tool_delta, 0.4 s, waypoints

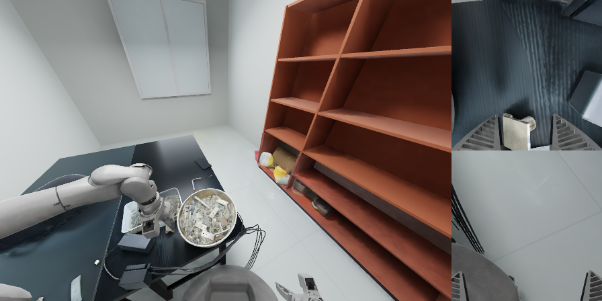R 307 852 151, 2 87 50, 100 -2 -1, 119. L -276 622 290, -2 100 4, -95 -1 -32, 51. Base. Camera 675, 0 54 84, 100 0 0

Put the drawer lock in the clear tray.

R500500500500500500500 L482496491500501498501 B500500500
